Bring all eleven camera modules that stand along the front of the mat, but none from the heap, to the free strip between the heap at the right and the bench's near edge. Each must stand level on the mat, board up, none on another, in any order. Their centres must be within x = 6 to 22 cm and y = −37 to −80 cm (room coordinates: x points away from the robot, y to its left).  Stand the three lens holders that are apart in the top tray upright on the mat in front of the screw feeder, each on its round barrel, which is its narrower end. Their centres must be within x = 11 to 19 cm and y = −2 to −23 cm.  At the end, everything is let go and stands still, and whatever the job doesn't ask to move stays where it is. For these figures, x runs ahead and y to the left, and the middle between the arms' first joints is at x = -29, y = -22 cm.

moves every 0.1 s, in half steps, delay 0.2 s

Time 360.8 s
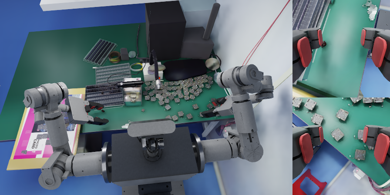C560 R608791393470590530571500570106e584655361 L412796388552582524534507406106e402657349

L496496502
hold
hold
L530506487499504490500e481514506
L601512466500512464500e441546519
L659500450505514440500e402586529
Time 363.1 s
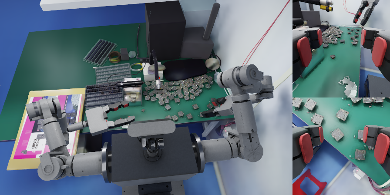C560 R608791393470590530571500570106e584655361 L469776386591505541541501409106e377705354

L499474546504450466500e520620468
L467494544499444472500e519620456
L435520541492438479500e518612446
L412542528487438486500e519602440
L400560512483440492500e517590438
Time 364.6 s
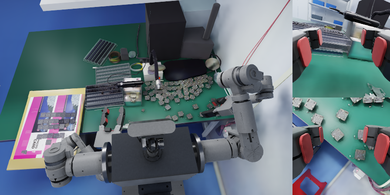C560 R608791393470590530571500570106e584655361 L435792394509500600598481491106e385757326

L446526516496488516500e482498496
L339570537489466543500e449494486
L313576534486462547500e444492483
L400538512491480523500e469496490
L482508502498498504500
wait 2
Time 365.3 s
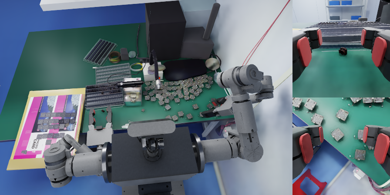C560 R608791393470590530571500570106e584655361 L407803399488507599599506511106e378757324

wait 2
L499512506500500500460
L501522510500500500460
L501520512500500500496
L499522508
L499524506500500500507
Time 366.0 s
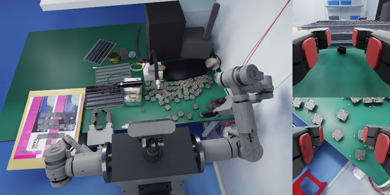C560 R608791393470590530571500570106e584655361 L407806401489506599599505511060e378757323

L499526508e498510482
L499524508500500502506e496510483
L502514502500500500506
L500504502
L500502504
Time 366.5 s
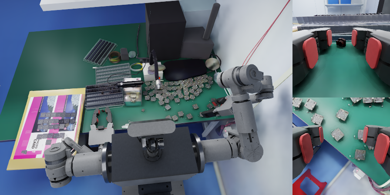C560 R608791393470590530571500570106e584655361 L407812403488506599599506511057e379759321

L500502504500500500460
L500502504500500500460
L499502506500500500489
L499502506500500500492
L499500508
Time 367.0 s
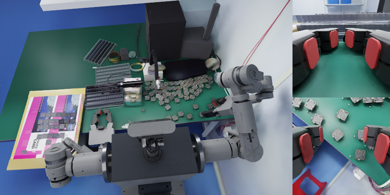C560 R608791393470590530571500570106e584655361 L407813404489507599599506511002e379759321

L499500508
L499500506
L500498504
L499486494
L502476486
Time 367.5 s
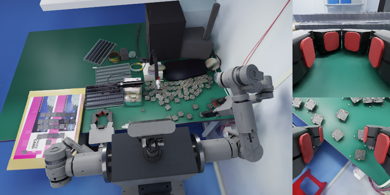C560 R608791393470590530571500570106e584655361 L407812405489506599599505511001e378759321

L501470476
L502468468
L502480480
L500494496
hold
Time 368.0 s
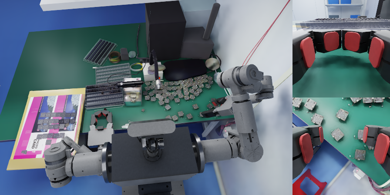C560 R608791393470590530571500570106e584655361 L408807400489507599599505511001e377758322

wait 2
L502498500500500500540
L504498500500500500540
L504500498500500500540
L504498498500500500540
L504498500500500500540
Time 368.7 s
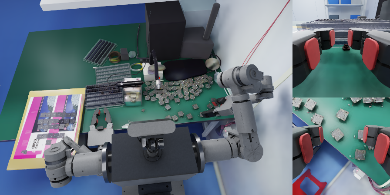C560 R608791393470590530571500570106e584655361 L408806400489507599599505511035e377758321

L504498500500500502532e489504487
L504498500500500502535e488504484
L504500498500500500508
L504500498
L506498501
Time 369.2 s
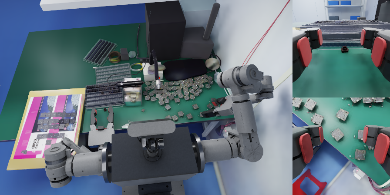C560 R608791393470590530571500570106e584655361 L409805400488506599599506511106e377759320

L504498500
L502498500
L504498498e491502489
L506498499e489504487
L506500501
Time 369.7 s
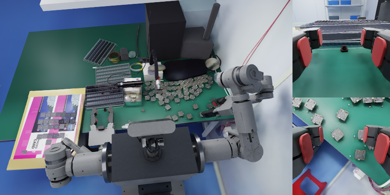C560 R608791393470590530571500570106e584655361 L410805400488506599599506512106e377759320

hold
hold
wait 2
L502512504500498500460
L505522509500496500460
L507526511500496500491
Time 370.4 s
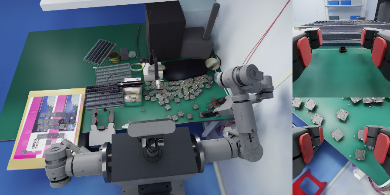C560 R608791393470590530571500570106e584655361 L410806401487506599599506512062e377760318

L505516507500498498490
L500512504500500500507
L499514506
L499516506498500500509
L499518506
